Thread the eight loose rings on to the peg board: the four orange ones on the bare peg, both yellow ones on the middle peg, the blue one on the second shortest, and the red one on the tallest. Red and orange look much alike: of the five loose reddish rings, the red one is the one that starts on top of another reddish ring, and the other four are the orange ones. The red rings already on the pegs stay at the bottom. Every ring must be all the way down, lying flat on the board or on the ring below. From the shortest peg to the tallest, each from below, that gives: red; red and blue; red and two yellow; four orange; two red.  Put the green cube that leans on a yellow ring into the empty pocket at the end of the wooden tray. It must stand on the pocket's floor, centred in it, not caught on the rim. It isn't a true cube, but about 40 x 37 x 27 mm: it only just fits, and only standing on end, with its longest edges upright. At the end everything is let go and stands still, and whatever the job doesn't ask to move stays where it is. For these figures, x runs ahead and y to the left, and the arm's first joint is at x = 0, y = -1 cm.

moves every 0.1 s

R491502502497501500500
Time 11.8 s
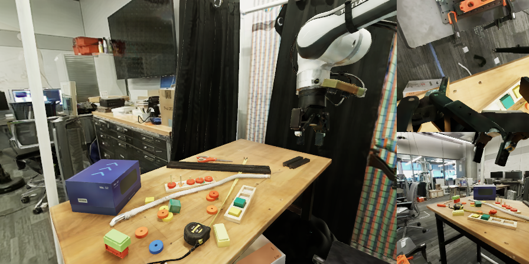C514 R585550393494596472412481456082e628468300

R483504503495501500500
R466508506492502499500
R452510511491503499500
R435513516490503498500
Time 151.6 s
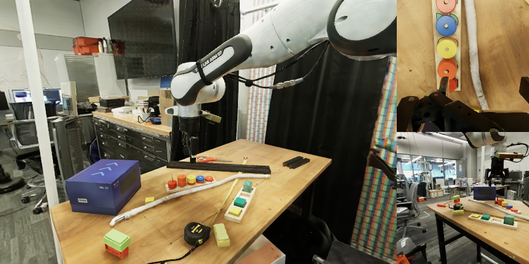C514 R491572427498600501531502405082e577477346

R508491494
R507491495
R507490495
R506490496
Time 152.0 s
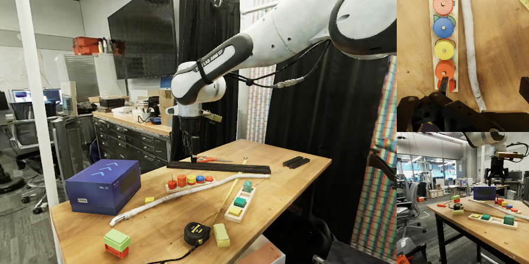C514 R492571426499600500531501405082e578477346

R504492497
R502496499
hold
R499502501
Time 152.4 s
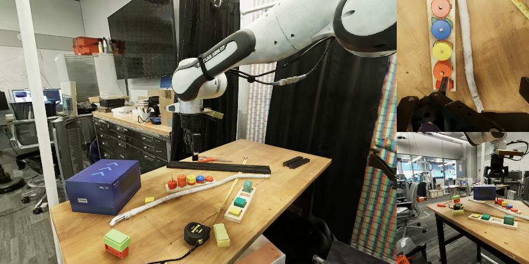C514 R493569425500600500530500405082e579476345

R499503501
R499502501
R499502501
R498502501
R498502501
R498502501
R498502501
R498501501
R498500502
R498500502
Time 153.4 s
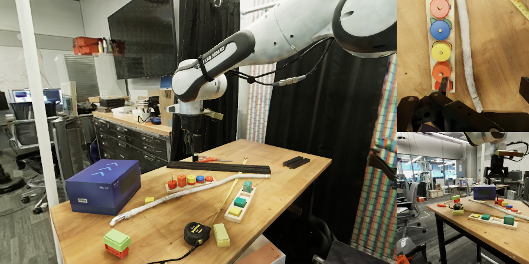C514 R493570425500600500530500405082e579476345

R498499502
R498499502
R498499502
R498499502
R498500501
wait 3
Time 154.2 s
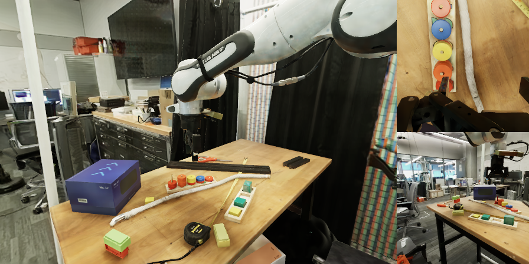C514 R493570426500600500530500405082e578476345

hold
hold
hold
hold
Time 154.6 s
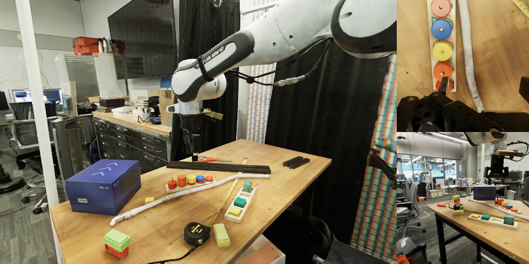C514 R493570426500600500530500405082e578476345

hold
hold
hold
hold
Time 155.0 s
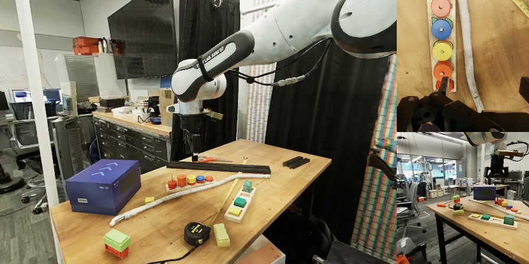C514 R493570426500600500530500405082e578476345

done
